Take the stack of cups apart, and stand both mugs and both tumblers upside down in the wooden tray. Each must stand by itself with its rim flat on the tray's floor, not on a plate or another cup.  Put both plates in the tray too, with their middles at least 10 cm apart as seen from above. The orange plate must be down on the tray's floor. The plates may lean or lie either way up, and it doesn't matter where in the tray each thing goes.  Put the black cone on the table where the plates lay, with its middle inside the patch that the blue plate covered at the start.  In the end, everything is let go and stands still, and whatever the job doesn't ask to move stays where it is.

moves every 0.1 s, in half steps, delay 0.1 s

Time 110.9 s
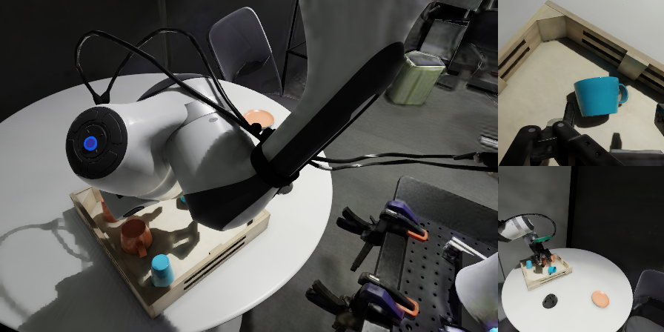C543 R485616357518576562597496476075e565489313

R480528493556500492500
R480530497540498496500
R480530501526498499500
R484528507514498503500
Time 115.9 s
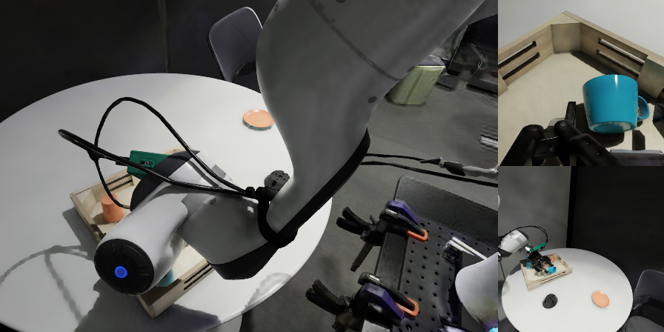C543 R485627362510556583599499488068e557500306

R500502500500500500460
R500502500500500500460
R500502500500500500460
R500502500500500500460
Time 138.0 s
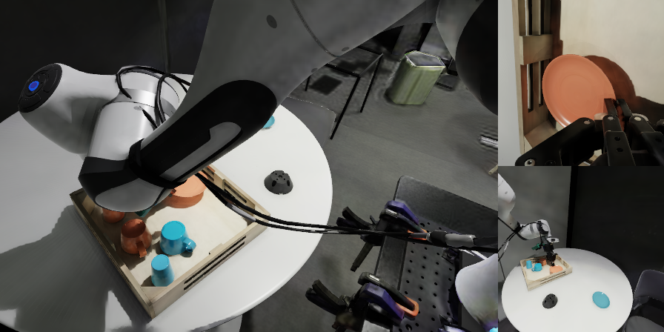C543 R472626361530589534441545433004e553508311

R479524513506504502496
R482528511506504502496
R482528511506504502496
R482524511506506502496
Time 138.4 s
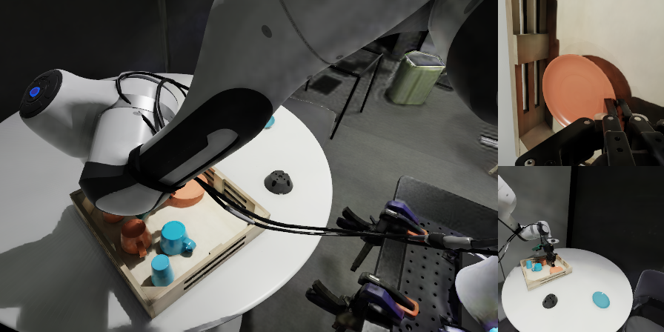C543 R471628361530589534442545433004e552509311

R480518511506506504496
R480514511506506504496
R482510511506504504496
R482510511506504502496
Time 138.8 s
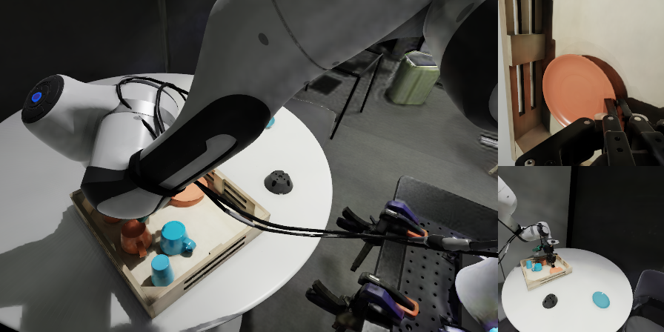C543 R471630361530589534441545433004e552510311

R484510511506504502496
R486510511506504502496
R490508510
R494504508
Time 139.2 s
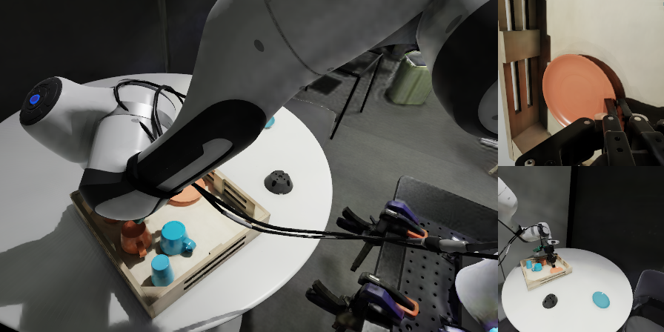C543 R470631362529589535439545435004e551512311

R498502506
hold
R506500500
R506500498
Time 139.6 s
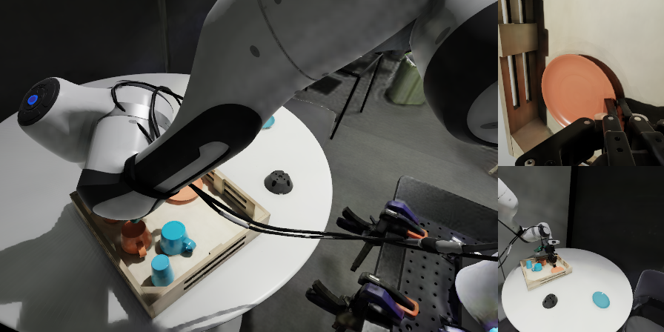C543 R468631363528589536439545435004e551513312

R506500498
R506500498
R506500498
R506500498
R506500498
R504500498
hold
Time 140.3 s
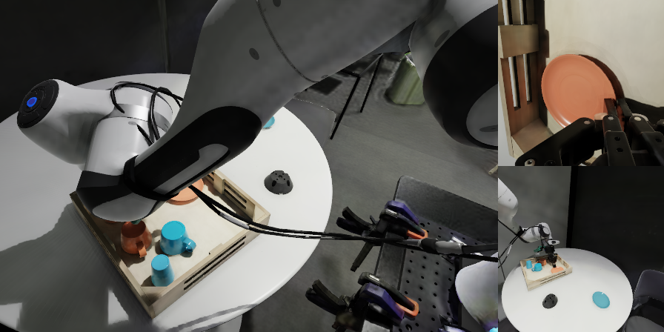C543 R469631363529589536439546436004e551514311

hold
hold
R502498500500500500514
R502498500500500500511
R502498500500500500510
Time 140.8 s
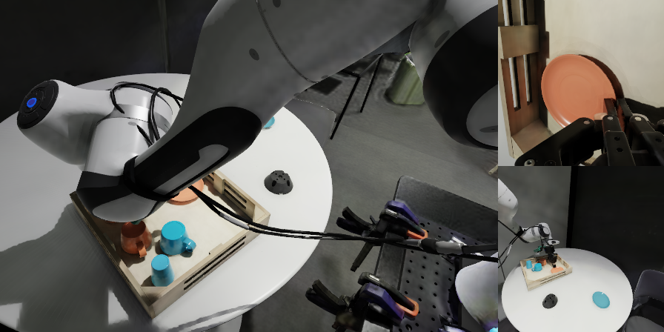C543 R469631363529589536439546436009e551514311

R500496500
R498496498
R498496498
R498496498
R498496498
R498496498
R498496498
R498496498
R490472490
R483450479
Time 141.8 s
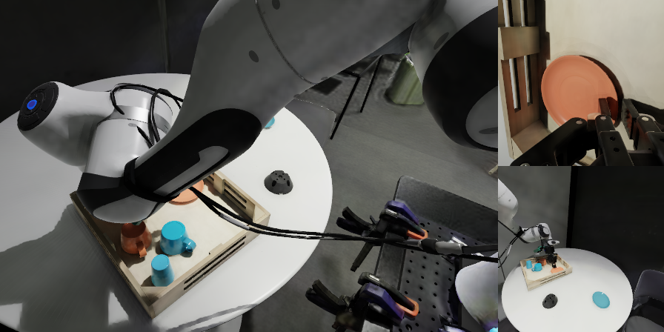C543 R469631363530588536440547436015e551513311

R492412494500500500494
R508382510500500498494
R530394541498498496500
R549418566498496496500
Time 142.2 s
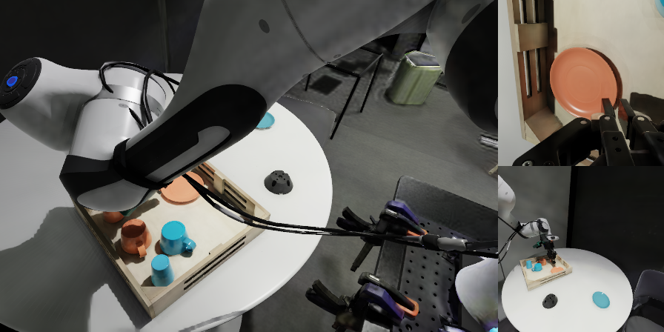C543 R467621362528589537439546436009e553509311

R565448581498494494500
R557474564498494494500
R553482562498494496500
R549484564498492500500
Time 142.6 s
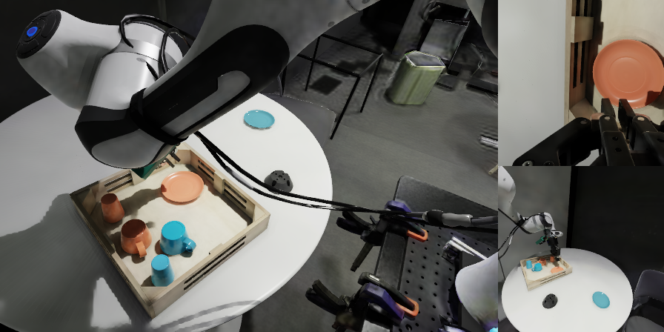C543 R474612372530588537440547436009e557501313

R553480574498490500500
R543482562498492500500
R545482564498492500500
R545484568498490500500
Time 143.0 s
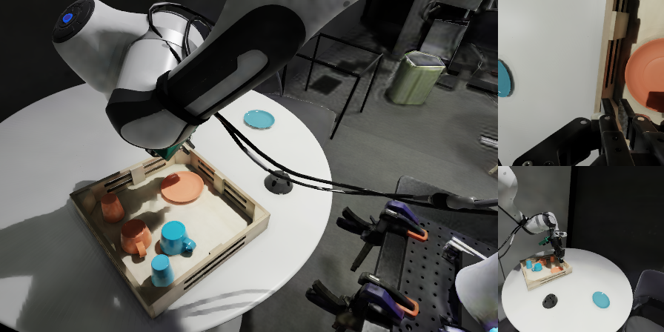C543 R480610381531588537441548435009e559498316

R551484576498490500500
R541488562498490502500
R543490566498492502500
R545492568498490502500
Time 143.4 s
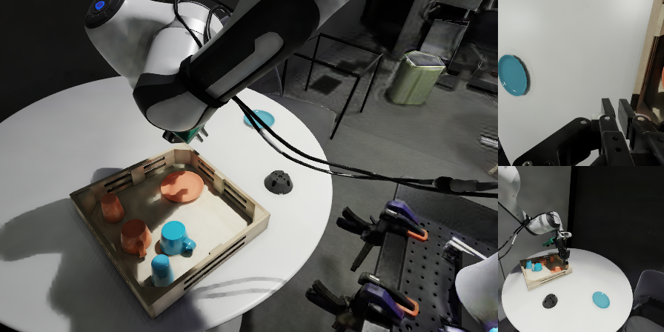C543 R487609391530588538443548434009e562495319

R549494578498490500500
R539496562498492500500
R541500566498492500500
R541504568498490502500
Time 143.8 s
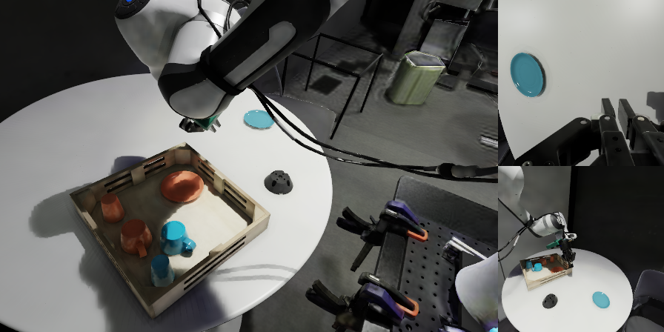C543 R493608400530588538444548433009e564493323

R547506578498490502500
R539504564498492502500
R541506568498492500500
R541508570498490500500
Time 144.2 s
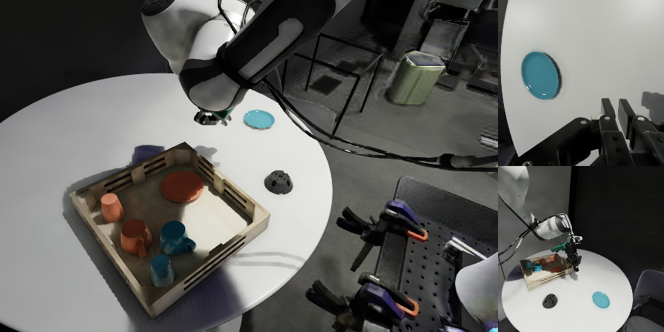C543 R500610410530588537445548432009e566492326

R545512578500490500500
R535512564500490502500
R537518568500492500500
R537524572500490500500
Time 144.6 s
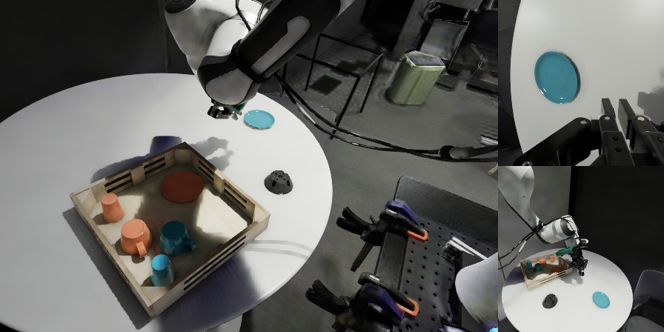C543 R506611419530588538446548431009e567493330

R539528578500490500500
R531526569500492500500
R526536559502492500500
R514540547502492500500
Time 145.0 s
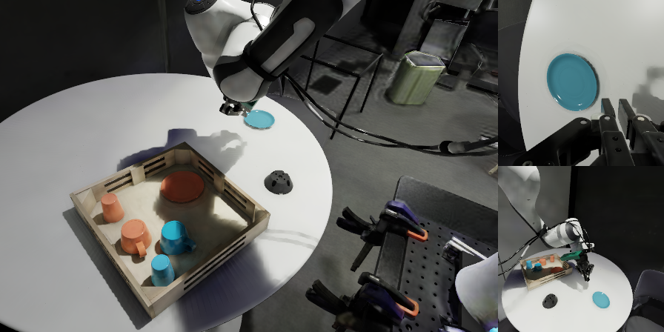C543 R513614427529588537447547429009e568494334

R508544538502492500500
R505542534502492498500
R505536534502492498500
R501528534502492500500
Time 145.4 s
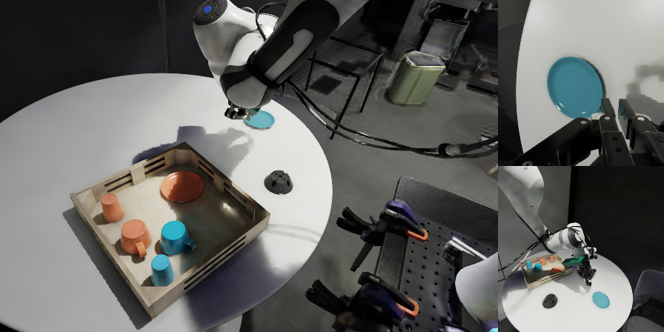C543 R515620430529588537448547429009e567496336

R499522534502492500500
R499520534502494500500
R499520534502494500500
R499522536502494500500
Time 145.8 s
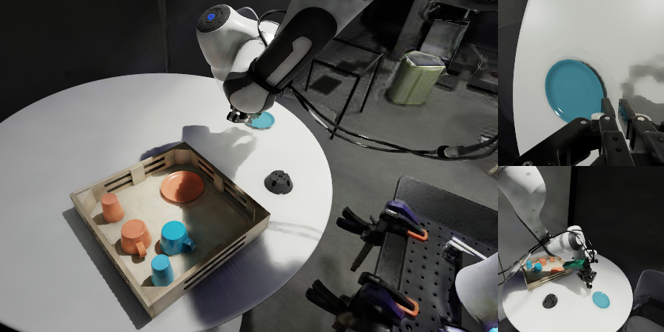C543 R517623431529588537448547429009e566498337

R495518534502494500500
R493512530502494500500
R491508528502494500500
R489506526502494500500
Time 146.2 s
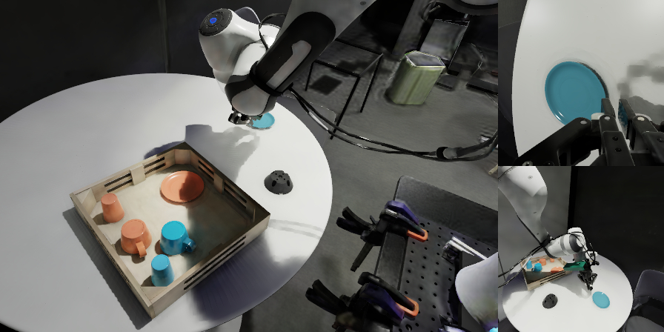C543 R518624432529588537448547429009e566499338

R489506526502494500500
R489506526502494500500
R491506522
R495506516
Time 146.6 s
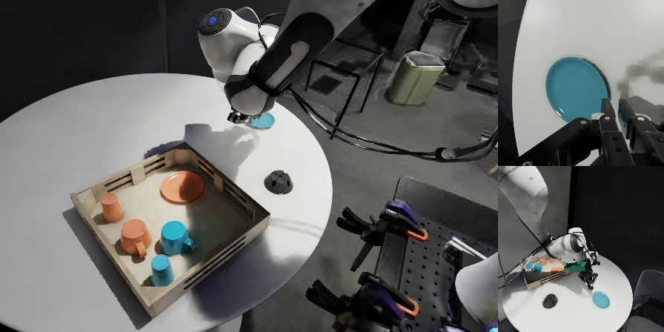C543 R517624434528588538449548428009e566499339

R498504510
R498500504
hold
hold
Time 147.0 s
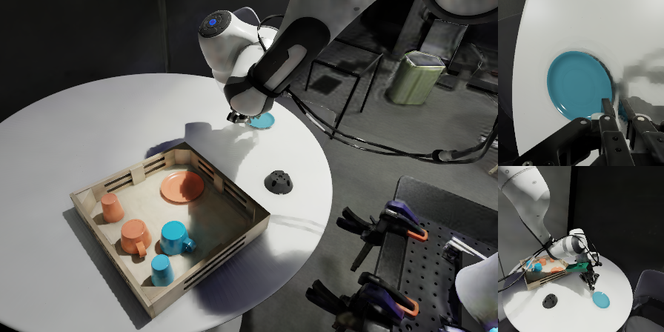C543 R516625436528588539450548428009e565501340

R502498496
R502498496
R502498496
R502498496
R502498496
R502498496
R502498496
R504514498
R504526500
R504528502
R504534504
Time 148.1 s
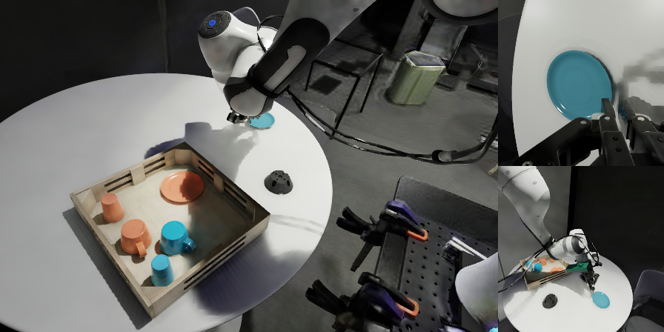C543 R516626436528588539451548428009e565502340

R502534508
R500532510
R500528512
R499522516
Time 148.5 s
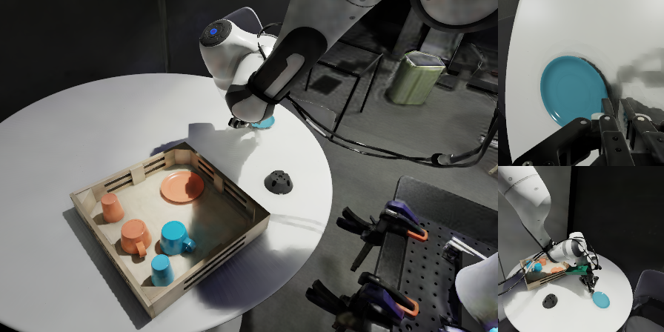C543 R517630436529588539451548427009e564503340

R499518518
R499514520
R499510522
R497508518
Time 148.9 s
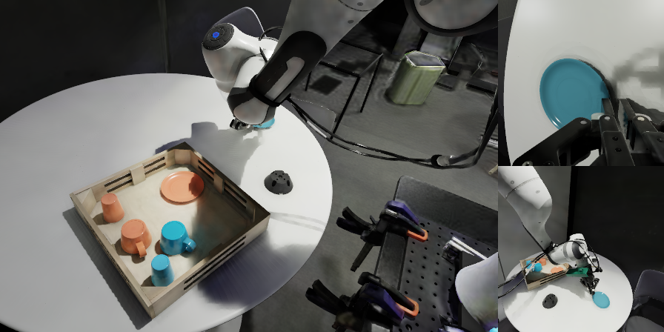C543 R519631437529588539451548427009e564504341

R495508514
R494508510
R494508508
R494508508
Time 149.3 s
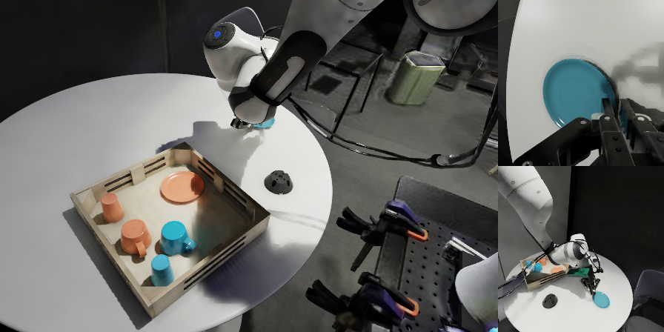C543 R519631438529588539451548428009e564505342

R494508508
R496508506
R496506504
R498502500
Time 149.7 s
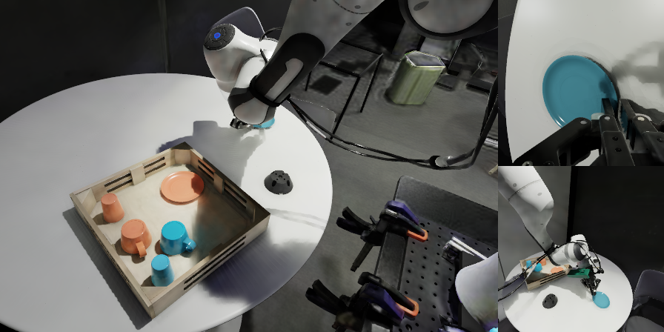C543 R518632439528587539451549428009e564506342

hold
R498498496
R500498496
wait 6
R500498496498500500490
R500498496498500500490
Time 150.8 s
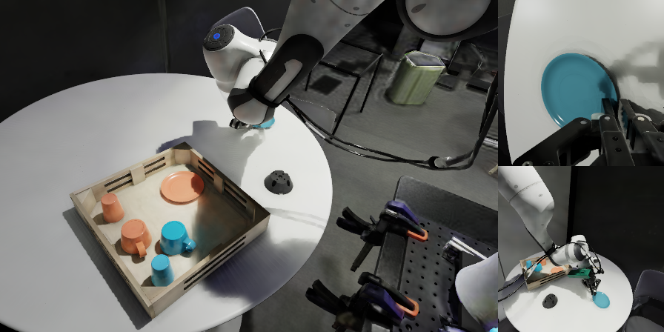C543 R518633439528588539451548428008e564506343

R502498496500500500493
R502498496500500500494
R502498496500500500494
R502498496500500500494
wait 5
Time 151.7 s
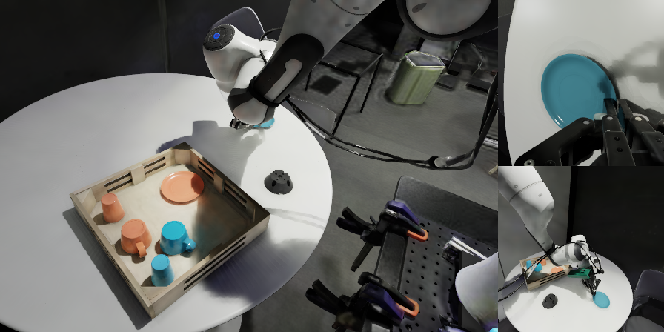C543 R518633439528588539451548428005e564506343

hold
hold
hold
hold
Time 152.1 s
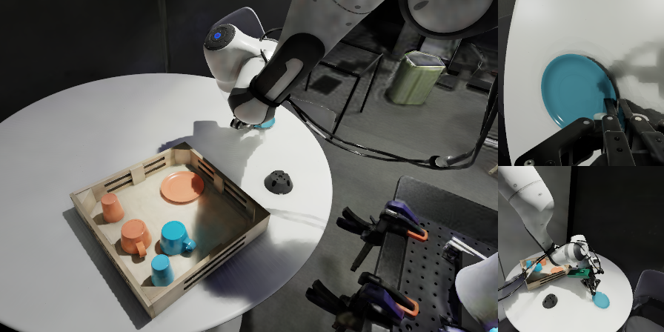C543 R518632438528588539451548428005e564505342

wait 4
R498476496
R495450488500504500495
R488440463500508500495
R483436439500514498495
R483442417498518496495
R493460432498516496495
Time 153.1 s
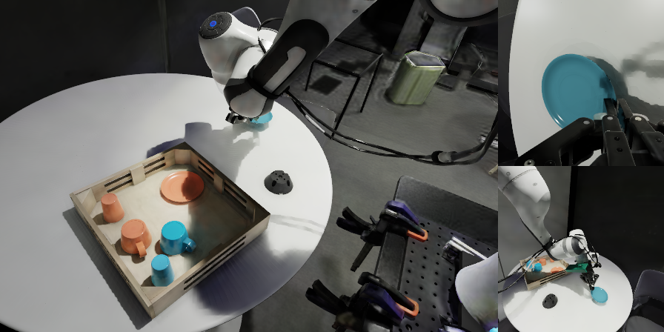C543 R514625434527588539448547429005e565501339

R495464432498516494495
R497462434500518494495
R493458426500520494495
R494464442500516496495
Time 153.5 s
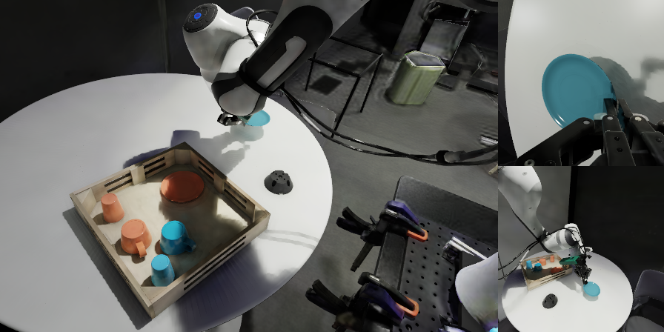C543 R511620423530588537443547432005e565497334

R493462438500516496495
R493462434500518496495
R489458423500522494495
R493466440498518494495
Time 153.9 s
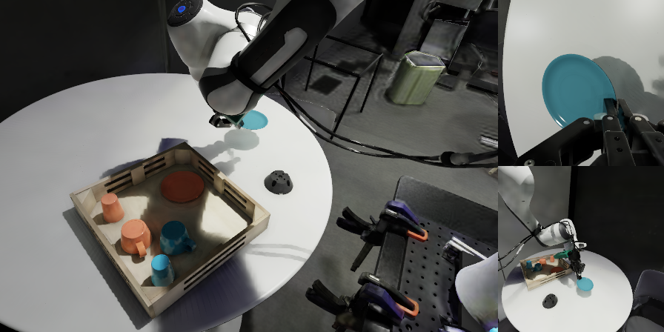C543 R508616414532588535439547436005e566493329

R489468435498520494495
R487468433500522496495
R481468423500526496495
R482472441500520496495
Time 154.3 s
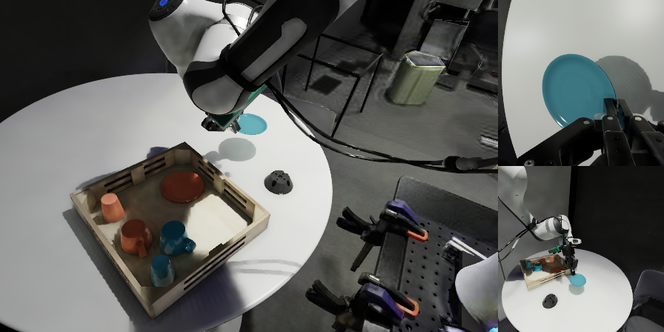C543 R505612403535588531434547442005e566491324

R479474437500522496495
R477478433500526494495
R473478423500530494495
R476482441500522494495
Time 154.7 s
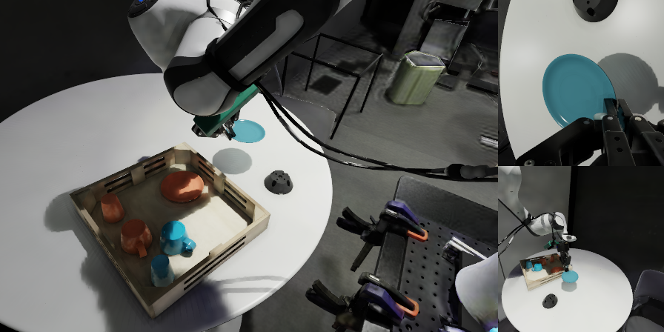C543 R502609392538588527428547448005e566490321

R473486439502524496495
R473490435502528494495
R469492425500534494495
R472494443502526494495
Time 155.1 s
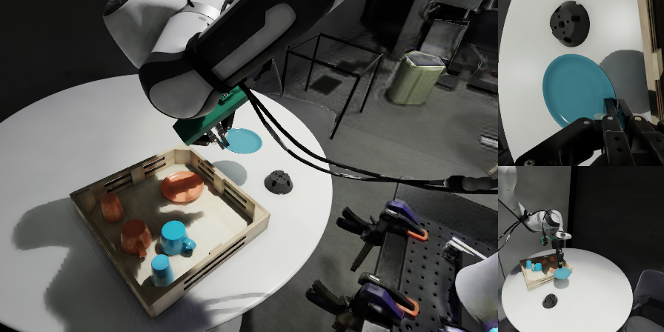C543 R499608381541589522423546457005e565490318

R468500443502526494495
R467504437502530494495
R463504426502534494495
R468504445502526492495
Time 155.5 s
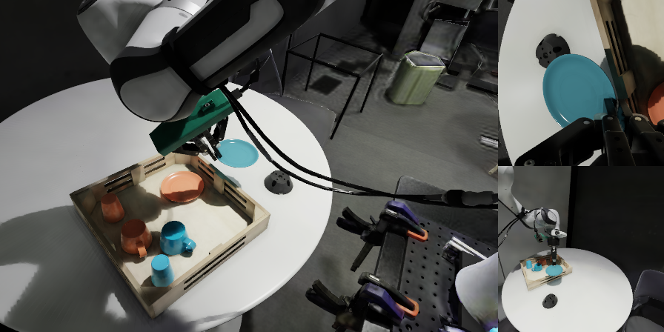C543 R495607370543589516418546467005e564492316

R466506443502526492495
R467508437502528492495
R461510426502534494495
R468508445502526494495
